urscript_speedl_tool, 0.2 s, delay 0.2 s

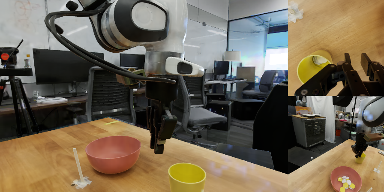R 27 181 410, -9 99 -5, -28 2 96, 26. Camera 296, 0 14 99, 100 2 0

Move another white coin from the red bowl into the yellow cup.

speedl(in_tool([0.015, 0.201, 0.046, 0.21, 0.25, -1.07]), a=5)
rq_move(144)
